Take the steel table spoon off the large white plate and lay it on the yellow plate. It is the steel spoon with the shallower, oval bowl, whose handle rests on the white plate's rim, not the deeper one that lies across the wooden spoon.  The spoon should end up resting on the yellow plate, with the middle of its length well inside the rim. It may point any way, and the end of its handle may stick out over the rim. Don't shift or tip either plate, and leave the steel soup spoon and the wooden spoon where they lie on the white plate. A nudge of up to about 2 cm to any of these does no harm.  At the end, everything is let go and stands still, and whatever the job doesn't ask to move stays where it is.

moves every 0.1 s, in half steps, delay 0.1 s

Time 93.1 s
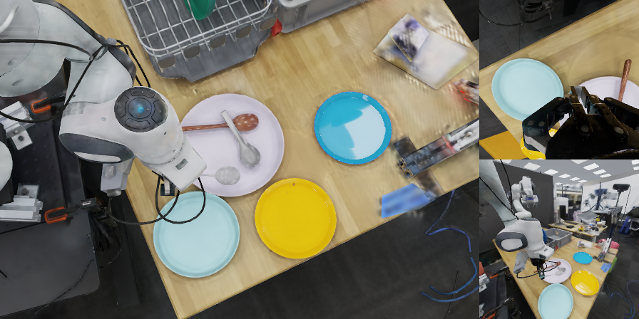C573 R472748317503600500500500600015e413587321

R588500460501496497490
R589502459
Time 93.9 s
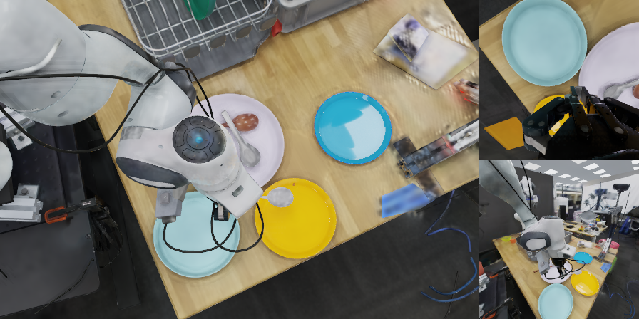C573 R500746304510600499501501600015e423594315

R591526465501494497490
R586542468
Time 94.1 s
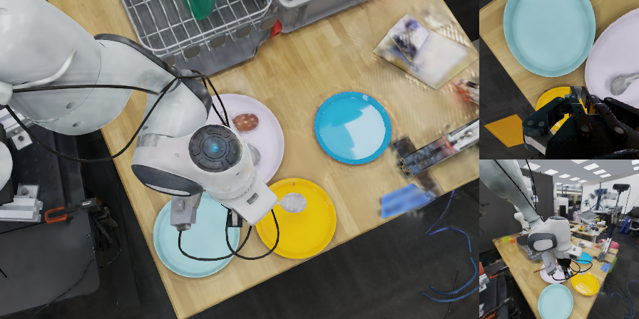C573 R505747302511599499501501600015e426596314

R580556471502496499490
R562554480
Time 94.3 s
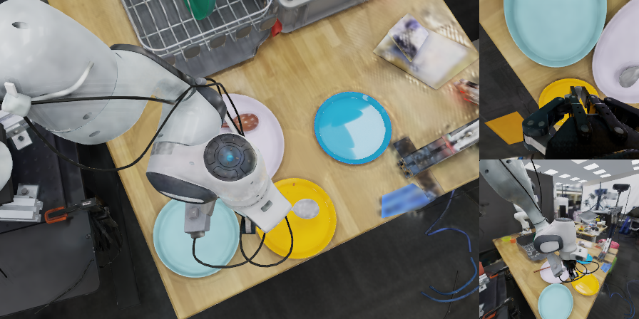C573 R511749299513599499501501600015e429600313

R544566488
R531574493503494501490
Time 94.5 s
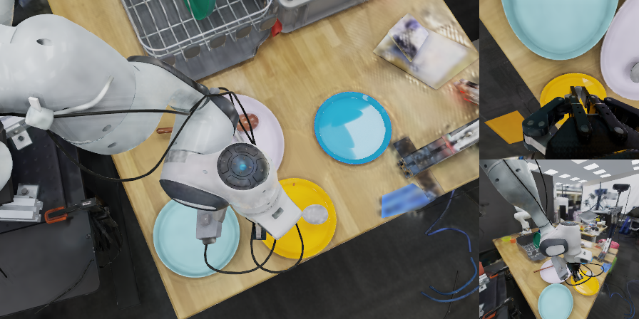C573 R516753297513599499501501600015e433604311

R521570499503494501490
R517562501
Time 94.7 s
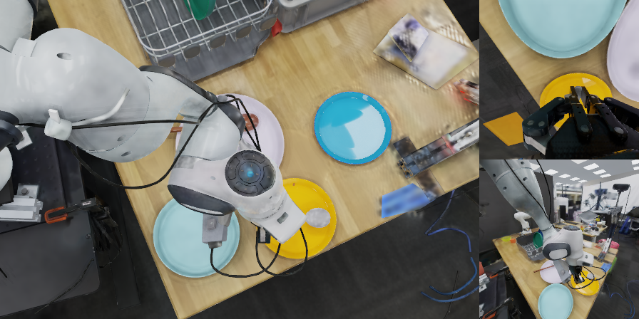C573 R517758296512599499501501600015e436608310

R513542502
R511522503
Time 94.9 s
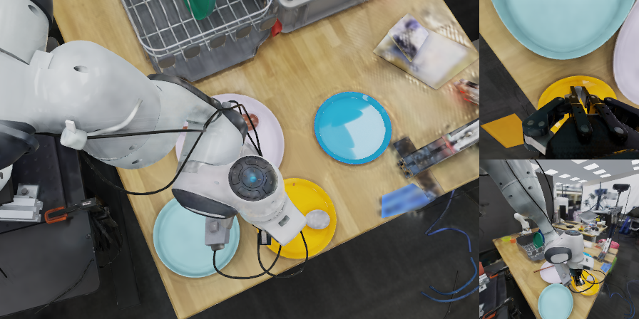C573 R518763296512599500501500600015e438612310

R508508502
R508500502
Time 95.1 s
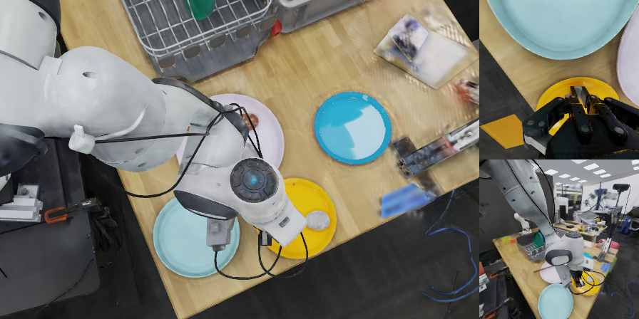C573 R518765296512599500501500600015e440613309

R505500501
hold
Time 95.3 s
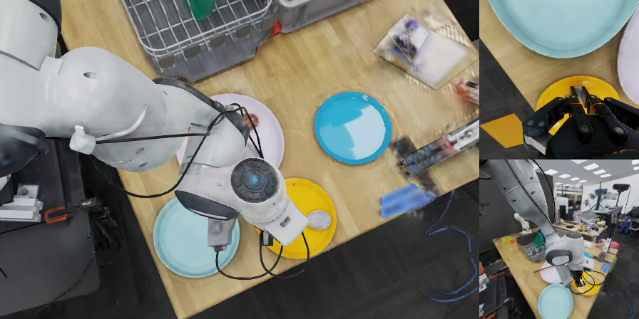C573 R519764296512599500500500600015e440613309

R499502503502498499528
R499502503502500499528
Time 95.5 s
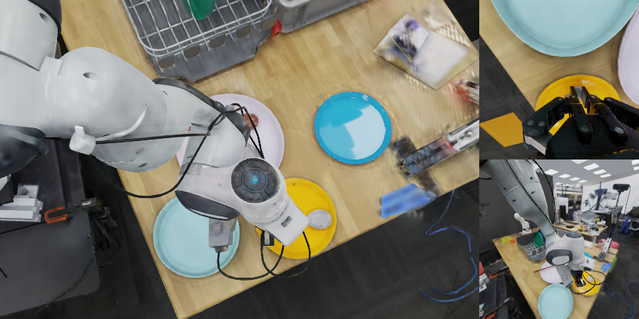C573 R519764296512599500499500600015e440613309

R499502503500502500528
R498502501500502500518
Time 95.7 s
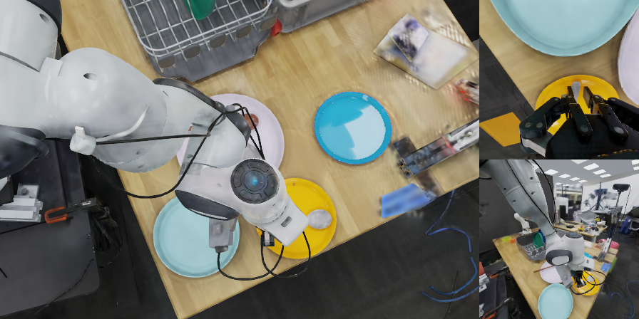C573 R519764296513599500498500600030e440614309

R498502501500500500508
hold
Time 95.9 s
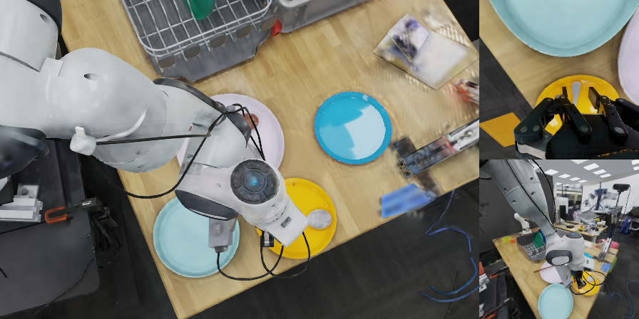C573 R519765296513599501499500600044e440614309

hold
hold
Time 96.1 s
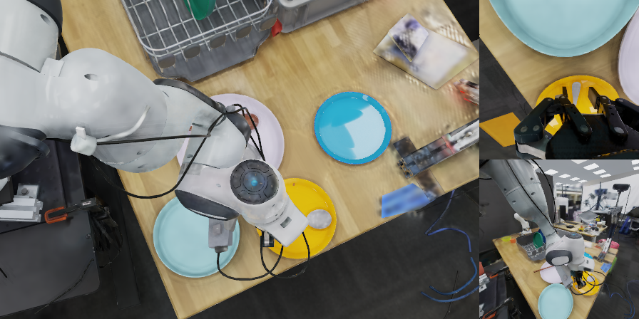C573 R519765296513599501499500600043e440614309

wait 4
R498478501
R498458501
R498420501
R496384500
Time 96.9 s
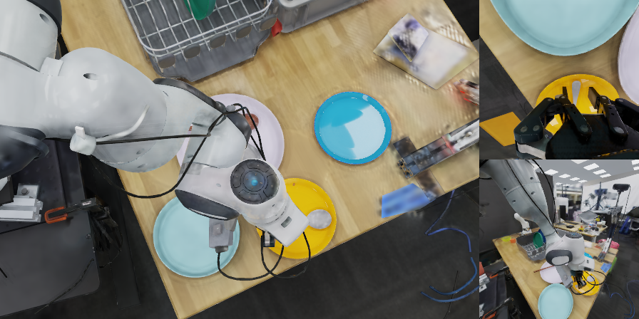C573 R520763296514599500499500600043e439613309

R488358503
R477344504
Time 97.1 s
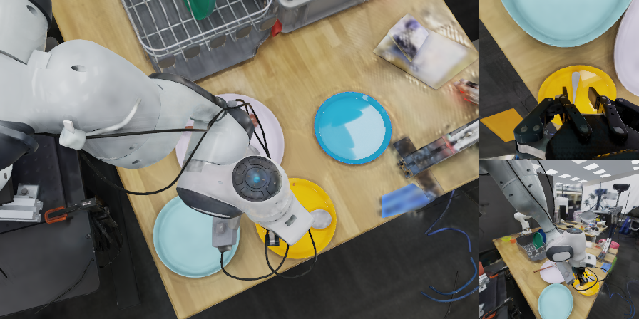C573 R522757296515599500498500600043e437609310

R469380502500502507500
R464424503500502507500
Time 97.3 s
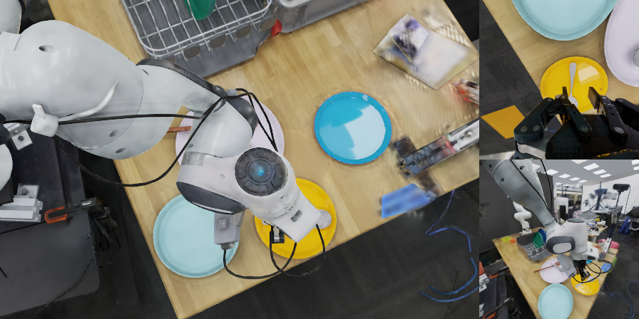C573 R524747296516599501498499600043e432604310

R463464501500502507500
R467488499500502507500
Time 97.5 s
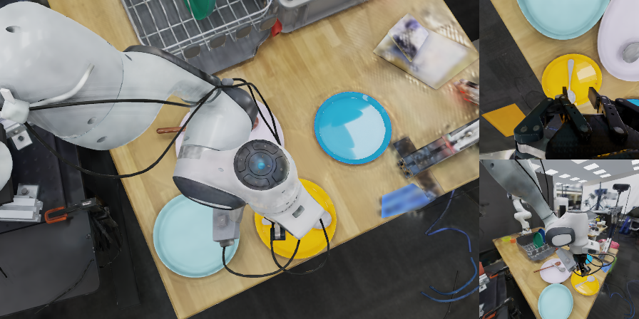C573 R523741297516599501498499600043e429600311

R473496497499502505500
R477492497499502505500
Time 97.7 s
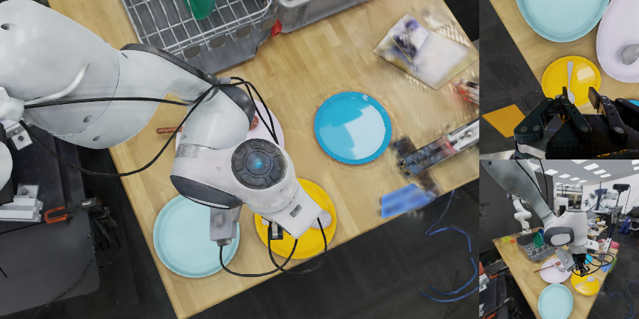C573 R522741297515599501498499600043e428599311

R483490499
R488488500
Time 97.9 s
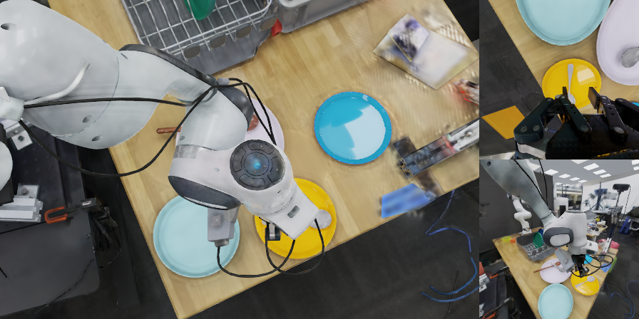C573 R520741296513599501498499600043e428599312

R494488501
R497494499
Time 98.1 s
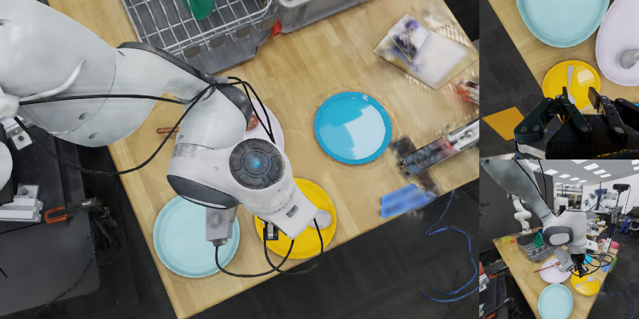C573 R519740296513599501498499600043e427598312

hold
hold
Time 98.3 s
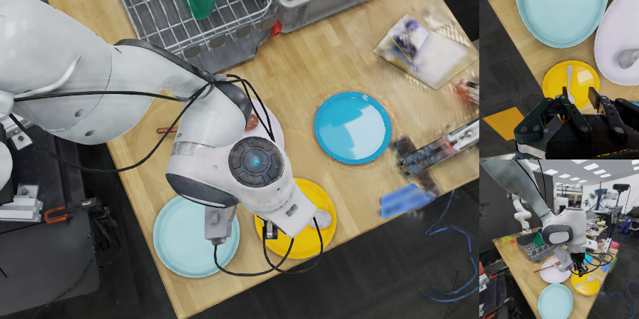C573 R519739297513599501499499600043e427597312

R501504497
R503504498
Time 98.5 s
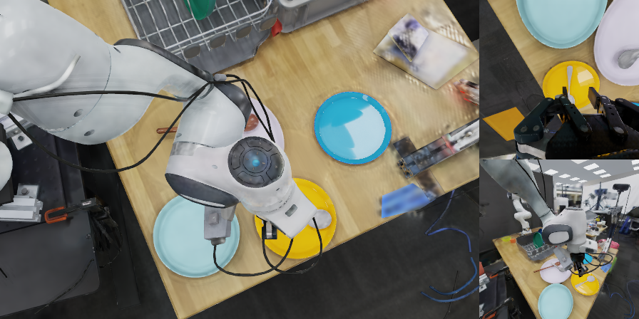C573 R519739297513599501499499600043e427597312

R503504498
R503502498
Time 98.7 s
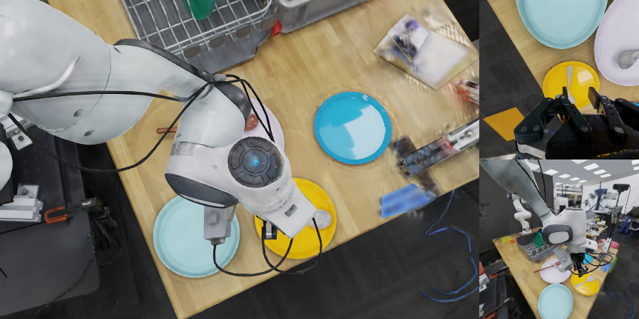C573 R519739297513599501499499600043e427597312

R503502498
R503502498
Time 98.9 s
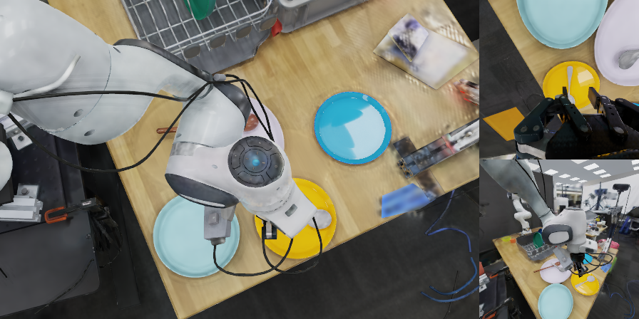C573 R519739297513599501499500600043e427597312

R503502498
R503502498
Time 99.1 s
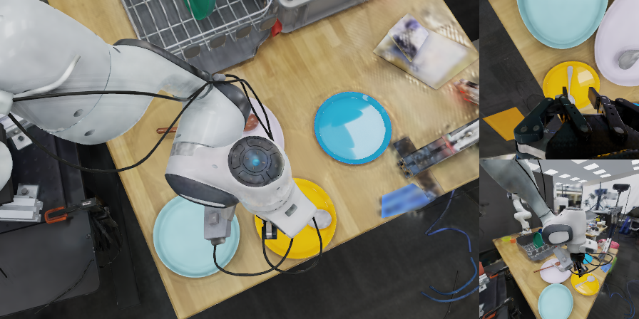C573 R519739296513599500499500600043e427597312

R503502498
R504502500
R504502500
R504502500
R504502500
R504502500
R504502500
R503504501
R502504499
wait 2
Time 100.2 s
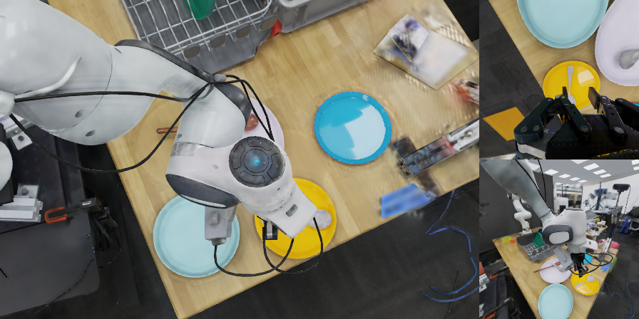C573 R519740296513599500499500600043e427598312

hold
hold
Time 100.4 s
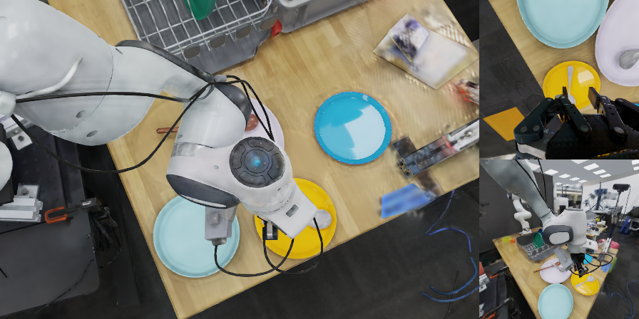C573 R519740296512599500499500600043e427598312

hold
hold
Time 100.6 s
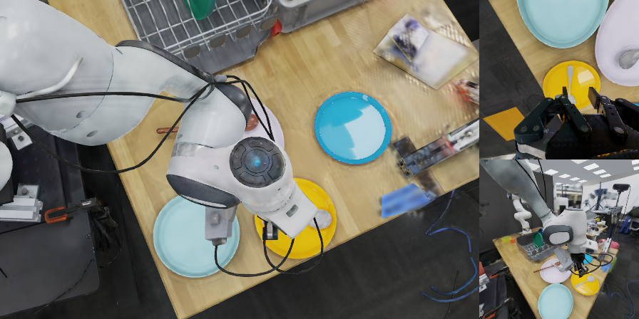C573 R519740296512599500499500600043e427598312

done
